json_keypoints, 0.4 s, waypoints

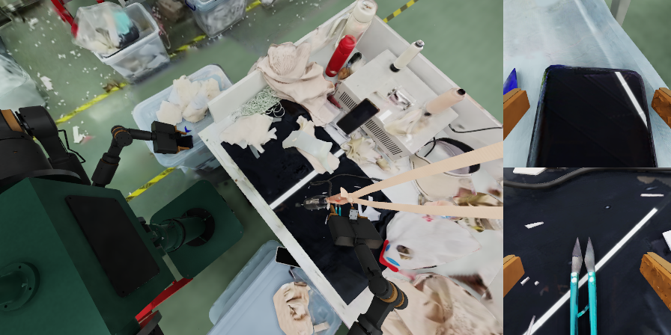R 644 -358 494, 49 51 -71, 72 -69 0, 72. L 312 332 345, 61 -29 -74, -43 -90 0, 72. Camera 368 -141 1228, 14 17 -98, 79 -62 0
{"right": {"points": [585.8, -419.5, 579.2, 611.1, -326.7, 494.0, 677.6, -390.3, 494.2]}, "left": {"points": [238.9, 366.8, 433.7, 292.5, 290.4, 345.3, 332.0, 373.5, 345.4]}}

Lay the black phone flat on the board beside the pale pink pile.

{"right": {"points": [585.7, -419.5, 579.3, 611.2, -326.7, 494.2, 677.4, -390.0, 494.3]}, "left": {"points": [240.3, 370.0, 438.1, 291.7, 291.6, 350.3, 331.3, 374.6, 347.5]}}
